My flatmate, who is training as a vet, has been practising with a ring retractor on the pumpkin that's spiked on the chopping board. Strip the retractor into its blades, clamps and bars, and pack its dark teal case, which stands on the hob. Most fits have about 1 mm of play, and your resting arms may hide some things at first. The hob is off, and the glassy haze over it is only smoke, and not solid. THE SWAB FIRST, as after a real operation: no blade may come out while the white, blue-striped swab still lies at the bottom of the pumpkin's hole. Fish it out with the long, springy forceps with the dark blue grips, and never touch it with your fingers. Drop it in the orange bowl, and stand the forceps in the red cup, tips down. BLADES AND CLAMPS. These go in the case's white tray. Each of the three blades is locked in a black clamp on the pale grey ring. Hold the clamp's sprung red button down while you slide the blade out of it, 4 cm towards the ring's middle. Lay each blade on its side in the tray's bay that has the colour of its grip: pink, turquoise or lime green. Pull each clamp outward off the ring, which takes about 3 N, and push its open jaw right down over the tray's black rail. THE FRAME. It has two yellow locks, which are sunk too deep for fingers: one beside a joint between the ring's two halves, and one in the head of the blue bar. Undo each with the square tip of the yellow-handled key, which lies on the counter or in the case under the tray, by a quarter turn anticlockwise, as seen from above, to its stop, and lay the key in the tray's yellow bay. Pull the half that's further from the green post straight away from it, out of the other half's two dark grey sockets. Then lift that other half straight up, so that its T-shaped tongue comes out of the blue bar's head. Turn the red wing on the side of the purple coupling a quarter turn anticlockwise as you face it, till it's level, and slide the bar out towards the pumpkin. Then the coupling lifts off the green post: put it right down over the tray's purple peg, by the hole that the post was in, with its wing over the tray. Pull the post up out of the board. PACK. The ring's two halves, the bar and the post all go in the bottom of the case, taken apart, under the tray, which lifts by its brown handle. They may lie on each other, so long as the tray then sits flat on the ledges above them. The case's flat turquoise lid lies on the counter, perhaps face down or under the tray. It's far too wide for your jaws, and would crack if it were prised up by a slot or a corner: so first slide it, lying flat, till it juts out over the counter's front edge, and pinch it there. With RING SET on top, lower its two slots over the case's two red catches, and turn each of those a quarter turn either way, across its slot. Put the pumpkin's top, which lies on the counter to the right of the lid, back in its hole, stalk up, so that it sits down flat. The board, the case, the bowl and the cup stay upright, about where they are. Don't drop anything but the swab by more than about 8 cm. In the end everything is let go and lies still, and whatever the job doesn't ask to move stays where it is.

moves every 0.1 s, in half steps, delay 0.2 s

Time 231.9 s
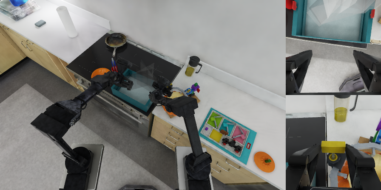C560 R552726408558534574579499438043 L477700386522588543590499456078

R500494496499454498490
R502496493499454498490
R500496494499452496490
R499498492499452496490
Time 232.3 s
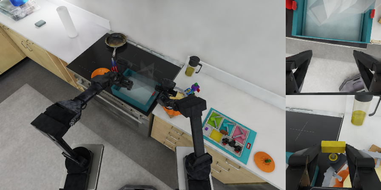C560 R552725409535533587593500463043 L477700386522588543590499456078

R499498492499454496490
R499498492499454496490
R499498492499454496490
R498498490499452496490
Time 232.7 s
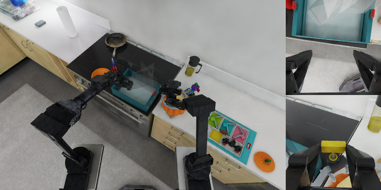C560 R551725409513533594599500487043 L477700386522588543590499456078

R498500488500452496490
R498498490500454496490
R498498490501454497490
R498498494501454497490
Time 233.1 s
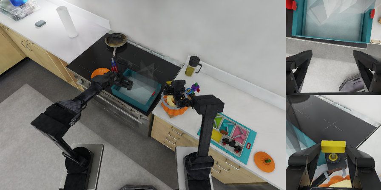C560 R551725410486533593599499515043 L477700386522588543590499456078

R497498499501454497490
R497500497501454497490
R497502497502454499490
R497502497502454499490
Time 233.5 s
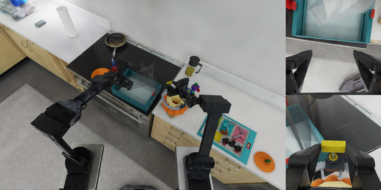C560 R550724409458533584589498545043 L477700386522588543590499456078

R497500497502454499490
R497500497502454499490
R499498498501482502490
R500496500501512502490
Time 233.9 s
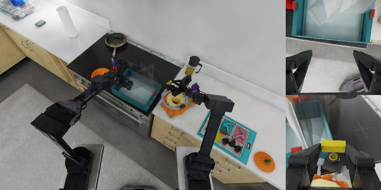C560 R550725408436533570573497568043 L477700386522588543590499456078

R498480501501528502490
R496462500501532502490
R501454497502534506490
R507456495504538509490
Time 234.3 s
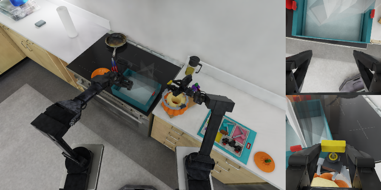C560 R551725409438534571574497567043 L477700386522588543590499456078

R519470493505542513490
R529482491506544517490
R536492488506546515490
R540492487507548512490
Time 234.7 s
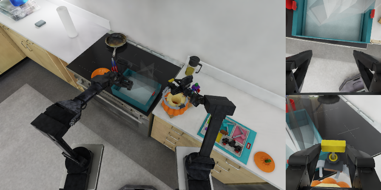C560 R553718409456529585589499547043 L477700386522588543590499456078

R539494485507548508490
R539498483508548503490
R541498484506548500490
R541498484506548498490
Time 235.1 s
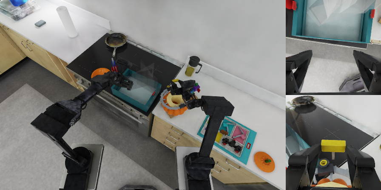C560 R560717408476523594597502524043 L477700386522588543590499456078

R542498482503548497490
R542500480502548495490
R542500480502548493490
R542502480500548494490
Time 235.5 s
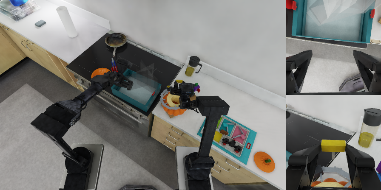C560 R568716406508519598600499492043 L477700386522588543590499456078

R540504482498548494490
R539506485498550494490
R539508483497550497490
R537506484495548498490
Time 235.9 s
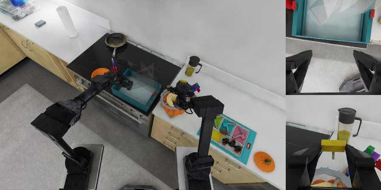C560 R575715404536517592593495465043 L477700386522588543590499456078

R537506484494548502490
R535506485495548504490
R533506485495548508490
R528506485493546511490
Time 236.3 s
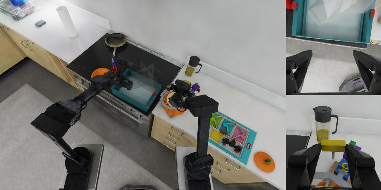C560 R581715402561519577579493439043 L477700386522588543590499456078

R527508486494544513490
R523508487495540515490
R515508488495528510490
R509510490497520508490
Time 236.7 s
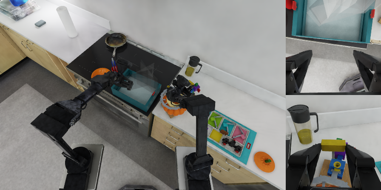C560 R587715400578525557560496420043 L477700386522588543590499456078

R508516493497516508490
R509518495497516508490
R511520494497516508490
R510518492496514506490
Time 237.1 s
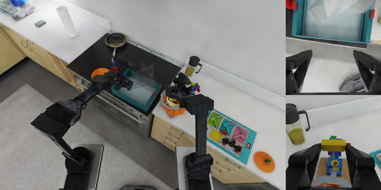C560 R589716399583530548550498414043 L477700386522588543590499456078

R511512494497508503490
R509508495
R507504495
R505504496
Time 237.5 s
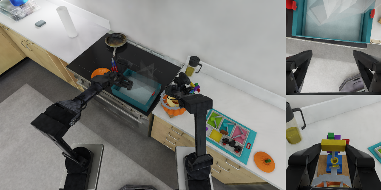C560 R589718399584534541544499410043 L477700386522588543590499456078

R505504496
R505504496
R505504496
R503504497
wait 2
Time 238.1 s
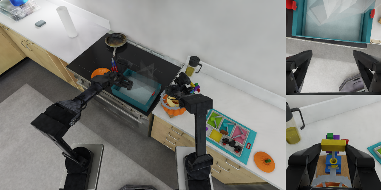C560 R590719399585535541544499410043 L477700386522588543590499456078

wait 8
R501510504494504502490
R502520506491510504490
R501514508494508502490
R502506506
R502504506
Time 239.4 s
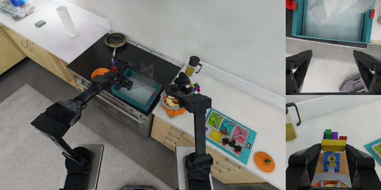C560 R590721399585537537542495409043 L477700386522588543590499456078

R500504506
R500506506
R499506509
R498508507
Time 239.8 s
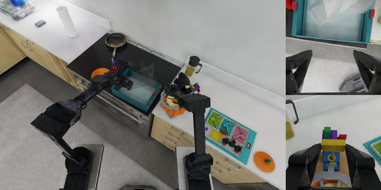C560 R590723398586537535540493409043 L477700386522588543590499456078

R500510506
R500512506
R500508504
R500500506
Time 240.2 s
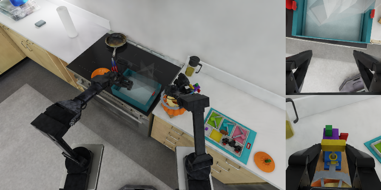C560 R590725399586537535540493409043 L477700386522588543590499456078

R498496507
R500496506
R500496506
R500496506
R500498504
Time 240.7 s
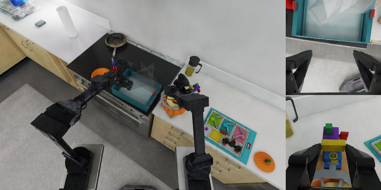C560 R590726399586537535540493409043 L477700386522588543590499456078

hold
hold
hold
hold
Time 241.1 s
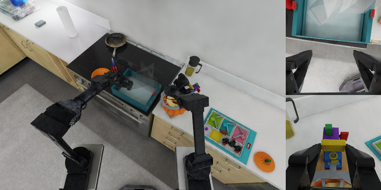C560 R590726399586537535540494409043 L477700386522588543590499456078

hold
R499498503501484502490
R499500503499468503490
R499498498498458501490
R500496496498456501490
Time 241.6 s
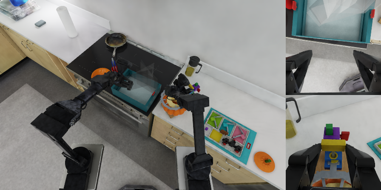C560 R590726400584537540545495411043 L477700386522588543590499456078

R500496496498454501490
R499496496498452501490
R498498494498452501490
R498498494499452498490
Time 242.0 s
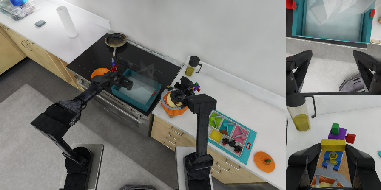C560 R590726400572538558564496423043 L477700386522588543590499456078

R499496496499452498490
R498496494499452498490
R496498495497452499490
R496496495497452499490
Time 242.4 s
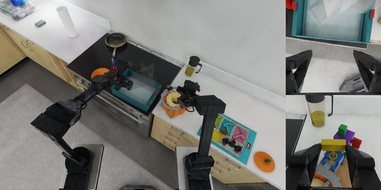C560 R590726401550538578585498447043 L477700386522588543590499456078

R495496493499454498490
R496496495499454498490
R495498493499452498490
R493496494499452498490
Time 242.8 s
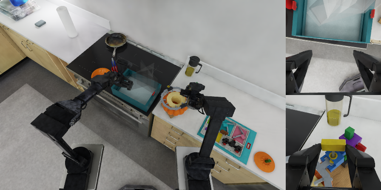C560 R590726401526538589596499473043 L477700386522588543590499456078

R495496493501452497490
R494496496501452497490
R495498498502452499490
R496500500502454499490
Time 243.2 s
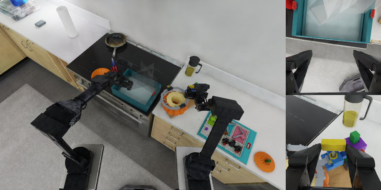C560 R589726401499538592600499501044 L477700386522588543590499456078

R496498500502454499490
R496500500502454499490
R496498500502452499490
R496498500502452499490
